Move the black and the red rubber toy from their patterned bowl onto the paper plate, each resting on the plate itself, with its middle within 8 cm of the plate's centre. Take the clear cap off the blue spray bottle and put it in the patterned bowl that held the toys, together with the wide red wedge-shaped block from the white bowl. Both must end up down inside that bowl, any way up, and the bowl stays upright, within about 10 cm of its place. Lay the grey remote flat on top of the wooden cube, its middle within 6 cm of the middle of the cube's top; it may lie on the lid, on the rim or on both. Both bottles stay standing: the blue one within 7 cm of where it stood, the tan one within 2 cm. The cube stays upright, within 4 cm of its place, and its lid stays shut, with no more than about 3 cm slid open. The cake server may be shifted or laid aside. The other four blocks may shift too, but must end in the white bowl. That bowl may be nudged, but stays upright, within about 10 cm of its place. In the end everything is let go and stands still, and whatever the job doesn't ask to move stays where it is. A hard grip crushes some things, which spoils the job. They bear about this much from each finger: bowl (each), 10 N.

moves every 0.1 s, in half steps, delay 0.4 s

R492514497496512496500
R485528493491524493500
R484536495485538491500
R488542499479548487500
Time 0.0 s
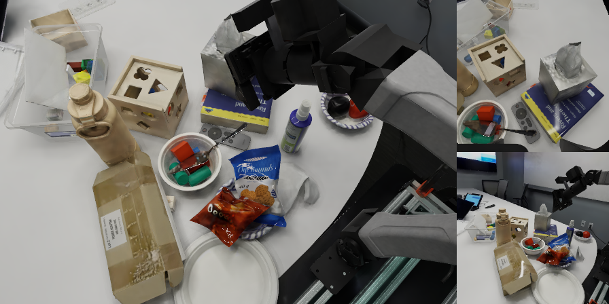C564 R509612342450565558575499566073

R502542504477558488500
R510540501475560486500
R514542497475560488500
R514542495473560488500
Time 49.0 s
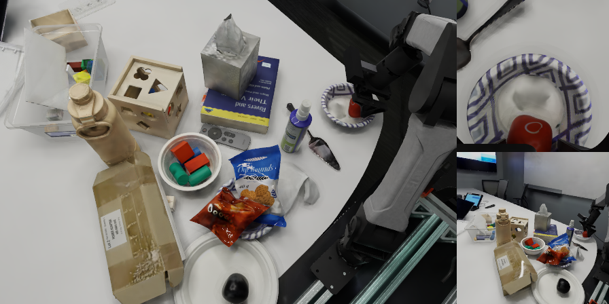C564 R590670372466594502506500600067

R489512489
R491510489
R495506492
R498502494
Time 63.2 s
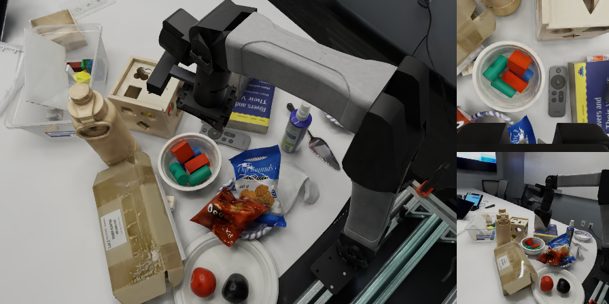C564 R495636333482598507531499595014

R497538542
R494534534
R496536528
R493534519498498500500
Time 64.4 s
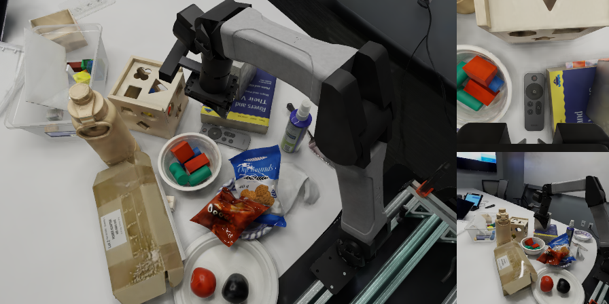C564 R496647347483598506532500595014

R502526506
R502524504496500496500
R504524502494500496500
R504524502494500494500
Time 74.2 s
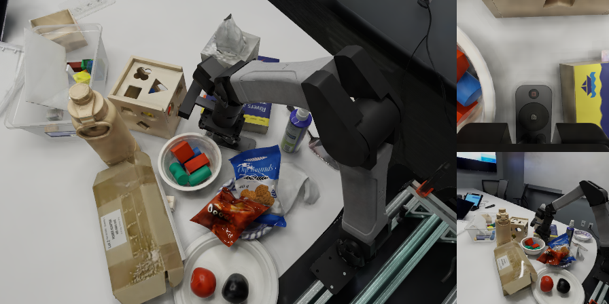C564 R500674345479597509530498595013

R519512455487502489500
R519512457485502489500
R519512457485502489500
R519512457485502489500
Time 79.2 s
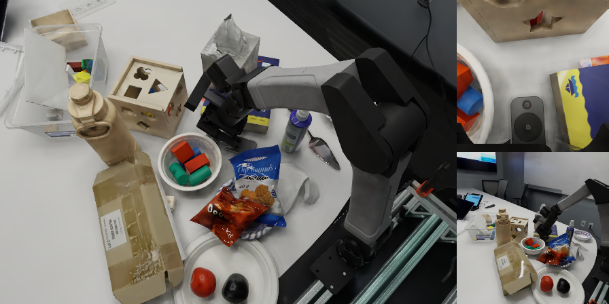C564 R497672347461591516537500593056

R507522489496500494500
R507522489496500496500
R507520489494500496500
R507520489494500496500
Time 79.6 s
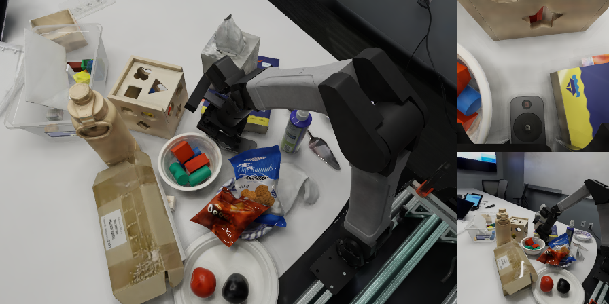C564 R497673347462591515537500593056

R507520489494498496500
R507500489494498496500
R507480489494498496500
R509480487494500496500
R509478487494500496500
R502486494
R496492500
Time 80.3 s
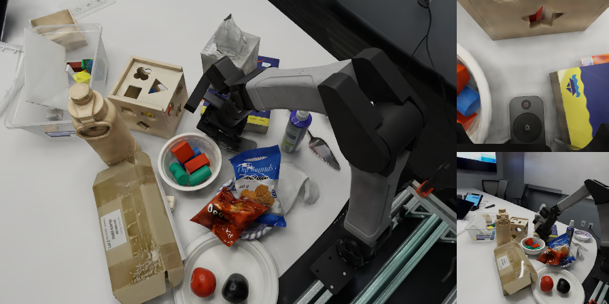C564 R497673347462591516537499593056

R494496502
R494502502
R492506505
R492510505
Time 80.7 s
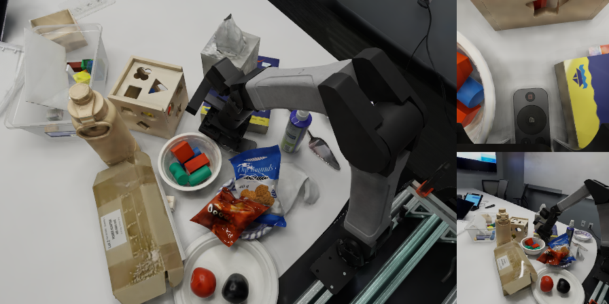C564 R499674344465593512537501593056

R492510505
R492504505
R492502505
R492502505
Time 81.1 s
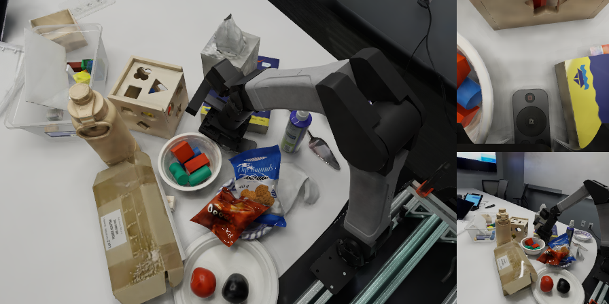C564 R499675345465593512537502593056

R492502505
R492502505
R492502505
R492502505
R492504505
R492504505502498504476
R492502505502498504476
R494502498500498504488
R496502498500498504489
R496502498500498504489
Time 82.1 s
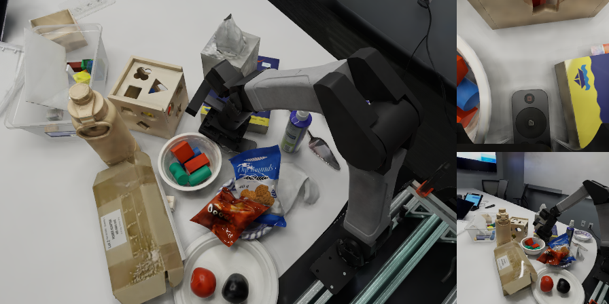C564 R499676345466593513538501593050

R496502498500498504489
R496484498500500504490
R496468498500502504490
R496438498500508504490
R498410498500512504490
R496382500502512504490
R493362509507508508490
R489358519511506511490
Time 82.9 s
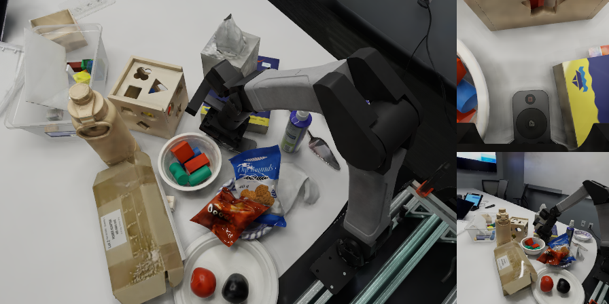C564 R499676345465593513538501592043

R494366522509504511490
R494378526509506513490
R492382531509504515490
R480386531509506517490
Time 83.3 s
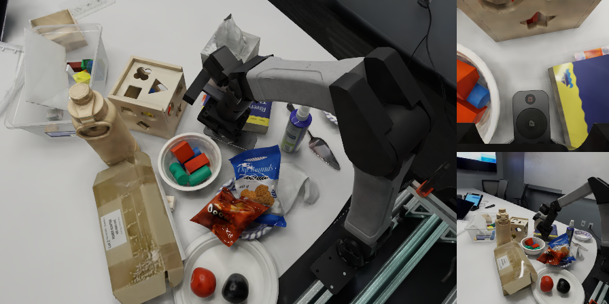C564 R498665346465593514542502591043

R468384532509506519490
R448394530509504517490
R438412524505504516490
R433440521501504510490
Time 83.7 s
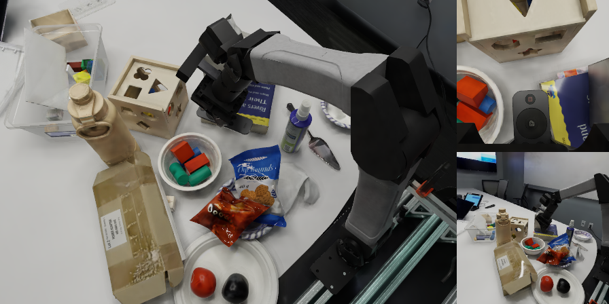C564 R494652350461590518543501590043

R431458511499502508490
R426468509498502506490
R427470515500504506490
R425472521502506506490
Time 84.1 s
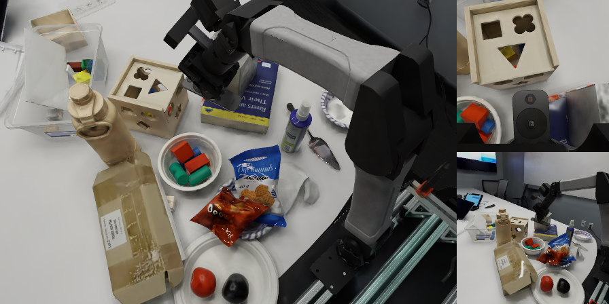C564 R486638358453584526546499589043

R427476521502506506490
R457478511502506504490
R464482508502506502490
R470484508502506502490
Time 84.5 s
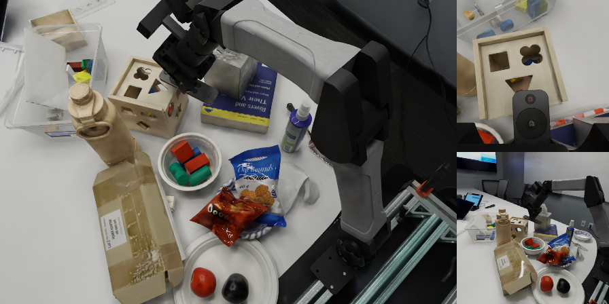C564 R472636362450583525546501589043

R463482515504506504490
R475484510
R486490503
R494492500
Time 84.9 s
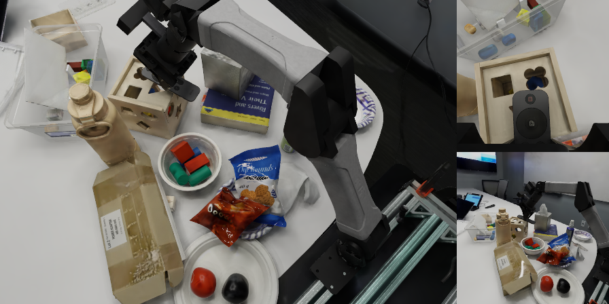C564 R462637364448582526547502588043

R496492502
R496492502
R494492504
R490496505
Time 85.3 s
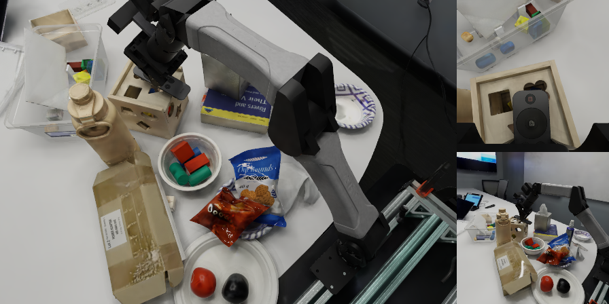C564 R457640366448581527548502588043

R488500507
R488502507
R488502507
R488502507
R490502505
R490502505
R490502505
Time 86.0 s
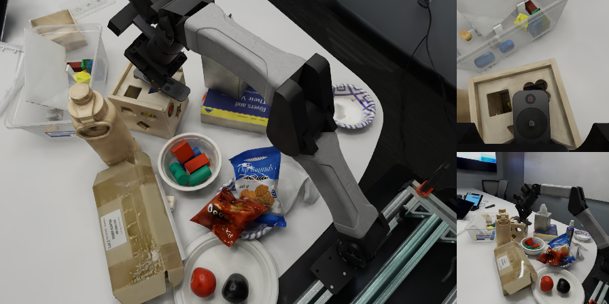C564 R456641367448581526548502588043

R490502505
R494502502
hold
hold
hold
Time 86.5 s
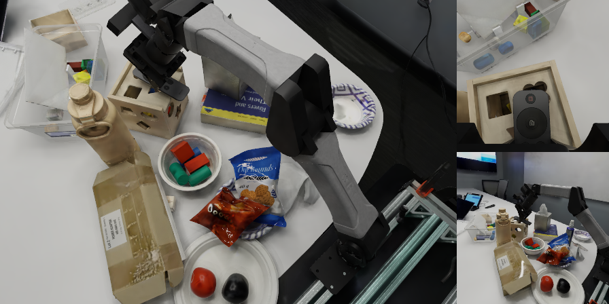C564 R456641367448581528548501587043

hold
hold
R502498498500500500517
R502498498500500500517
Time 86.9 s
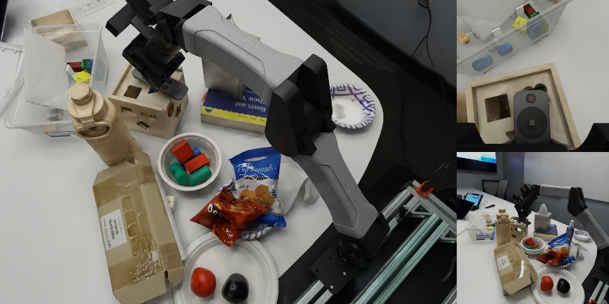C564 R455641368448580528549501587043

R502498498498500500514
R506498498
R506498498
R506494498
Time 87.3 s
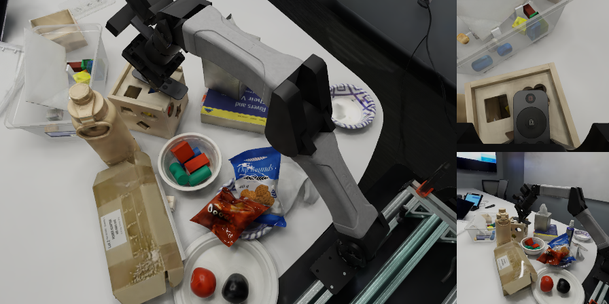C564 R455641368448580529549501587053

R506494498
R506494498
R514470493
R519446489
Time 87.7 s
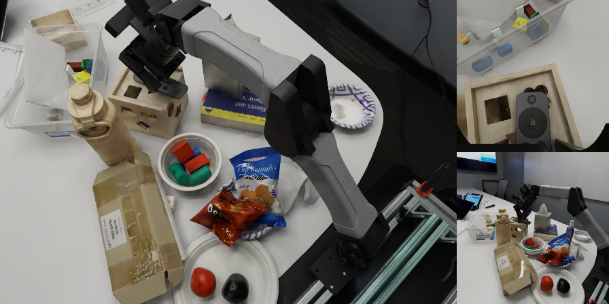C564 R454642368448580529549501587060

R527424478502506500500
R530408470502512500500
R541412453504518498500
R544410441506524498500
R545428427506524498500
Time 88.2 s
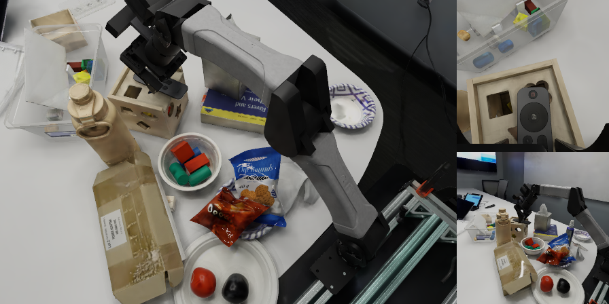C564 R456641366449582527549501587060

R541448423506524500500
R537476427506526500500
R530490438508526499500
R520496444508528503500
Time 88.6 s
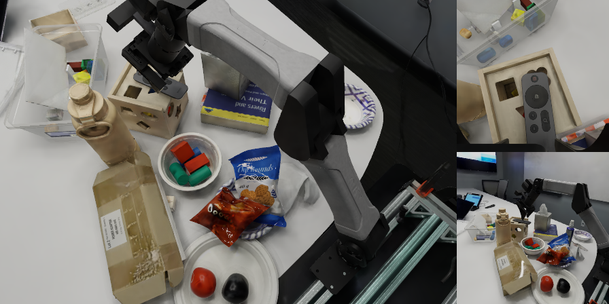C564 R462633359454584529556501583060

R516494445510528505500
R514494445511528507500
R512494445511528507500
R504486470511522509500
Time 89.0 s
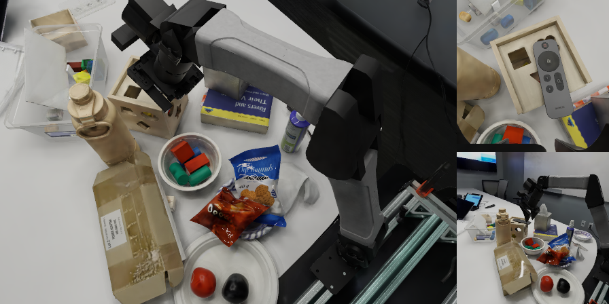C564 R469633345463587532563499577060

R504490476511520509500
R505494480511520509500
R508496475509518507500
R501488480509512507500
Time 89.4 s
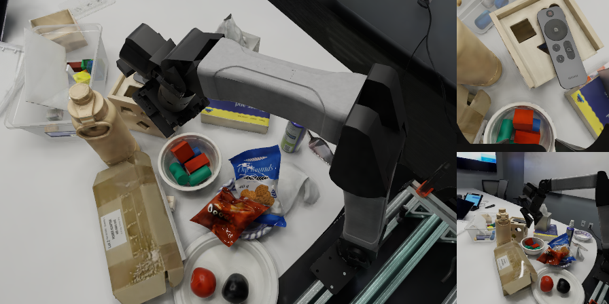C564 R472638333470589535571496570060

R494490494509510509500
R494492506509508511500
R497496508509506509500
R495496508509504509500
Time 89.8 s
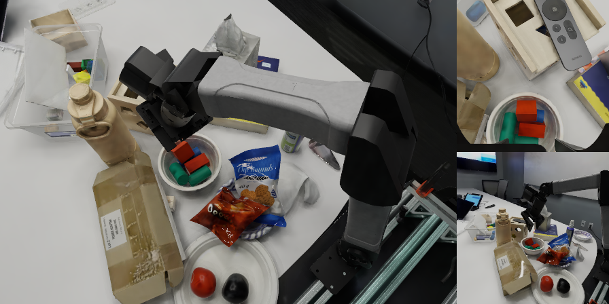C564 R474641328474589538576495565060

R493492509509504509500
R491492509509502509500
R493494509509502509500
R492494507509502507500
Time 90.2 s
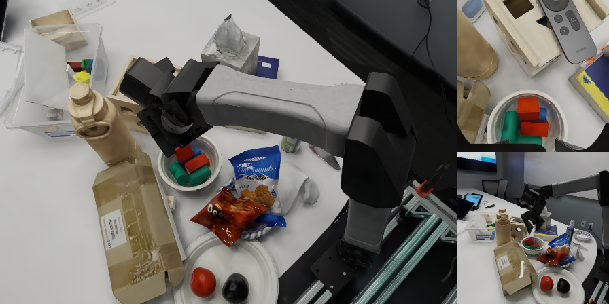C564 R474644327475589539578495562060

R494490506509502507500
R492486507509502507500
R494486504507502508500
R496484504506500506500
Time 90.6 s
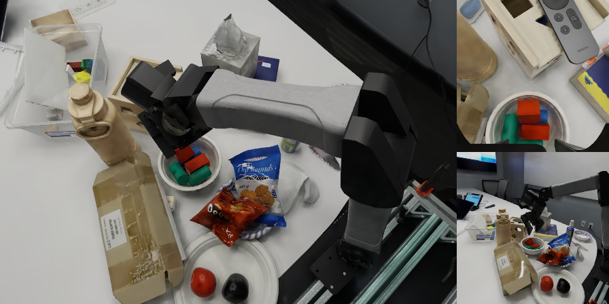C564 R474646327474588540578495562059

R496484502506500506500
R496484502506500506500
R496484502506500506500
R498484502504500506500
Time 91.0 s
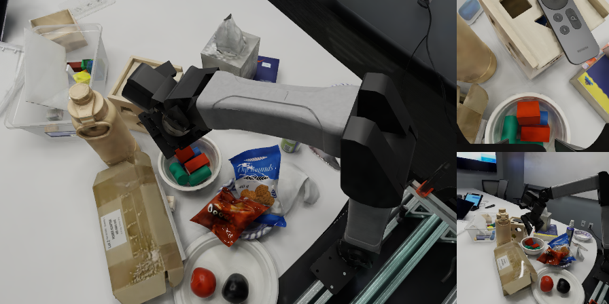C564 R474647328474588540579495561060

R498486502
R498494502
hold
R502504500
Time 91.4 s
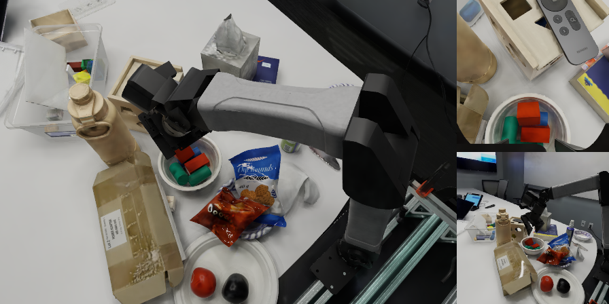C564 R473646328473587542579495561060

R502506500
R502506500
R502506500
R502504500
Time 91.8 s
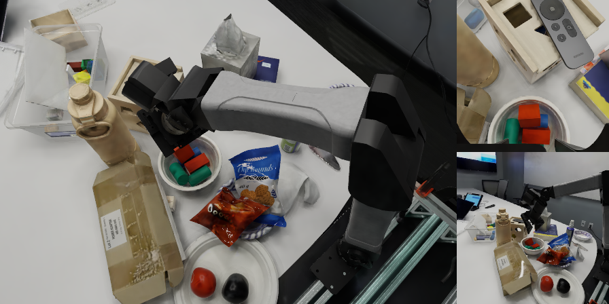C564 R473644328471585543579496561060

R502504500
R502504500
R502504500
R502504500
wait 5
R494530504504494504500
R489558509511490509500
R489550509511490509500
R475534518511492511500
R458514529511494517500
R456522529509496515500
R473528518505496508500
R483534513
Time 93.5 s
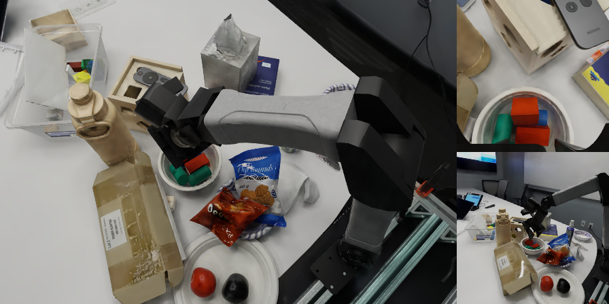C564 R476655327473586542577493563060

R485528513
R485524515
R487524515
R489524513
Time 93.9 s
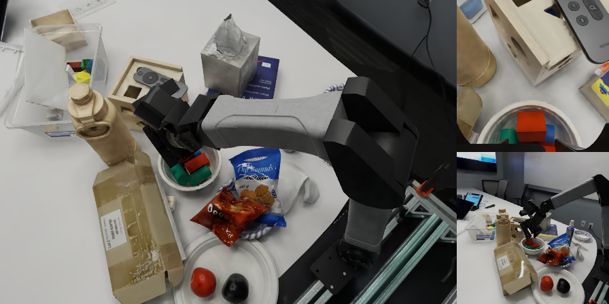C564 R471658329467583545577495564059

R489522511
R489522511
R491520509
R493516509
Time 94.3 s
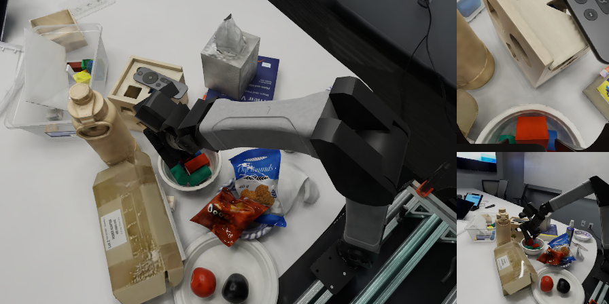C564 R470662331467583545576496564060

R494510506
R494508506
R494506506
R496506504
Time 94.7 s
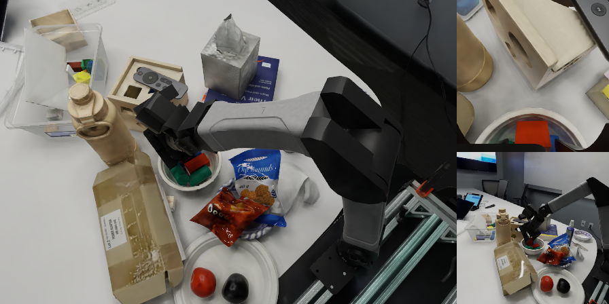C564 R470664331466582545576496564060

R496508504
R496506504
R498504502
hold
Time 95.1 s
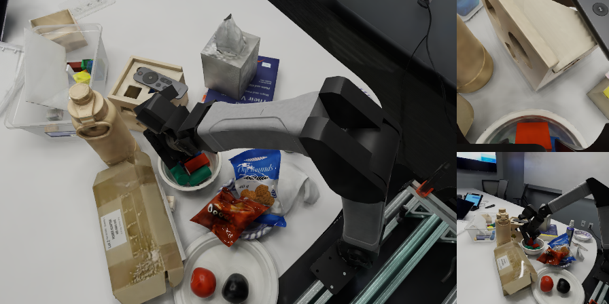C564 R469664332466582546576496564060

hold
hold
hold
R500498500500500500468
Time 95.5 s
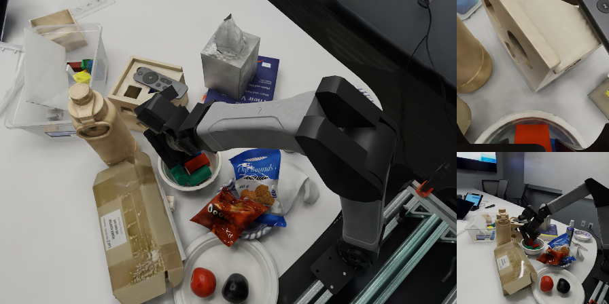C564 R469666332466582545576496565060

R500498500500500500468
R500498500500500500482
R500498500502500500491
R500498500502500500491
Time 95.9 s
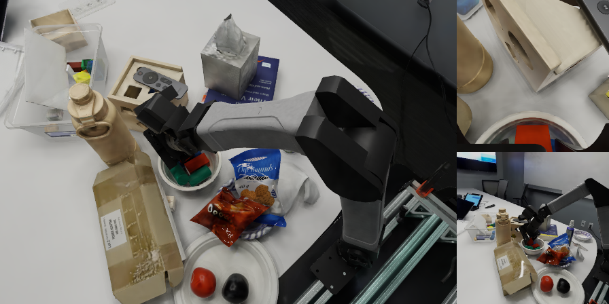C564 R469666332465582545576496565053

R500498500500500500491
R500482500
R498464502
R502434502
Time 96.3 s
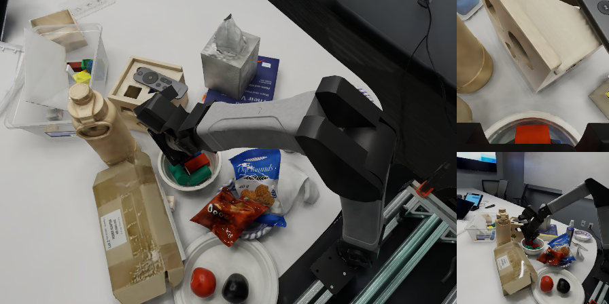C564 R469666332465582545576496565038

R504408504502502502490
R522394504502504504490
R542388505504506506490
R565402506504510504490
R579420505504512504490
R590446504502512500490
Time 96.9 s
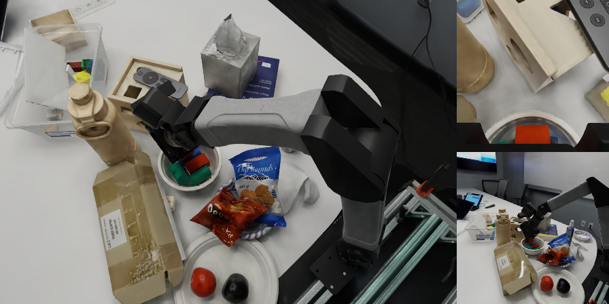C564 R469660332467583544576496565038

R601462505500512498490
R597468513502512498490
R593466518502510500490
R586464524502508502490
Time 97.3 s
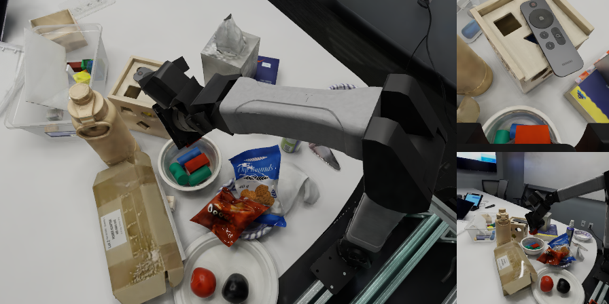C564 R476646334464580548579498562038

R580464531502508502490
R575466537502506502490
R573470539502504502490
R571474539502504502490
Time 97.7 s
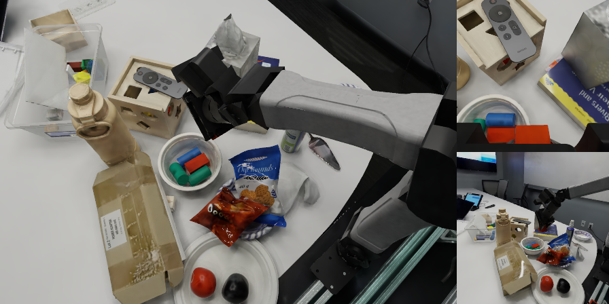C564 R491642337469580552583497555038

R571476539502504502490
R567476541502502504490
R567476541502502504490
R567478541502502504490
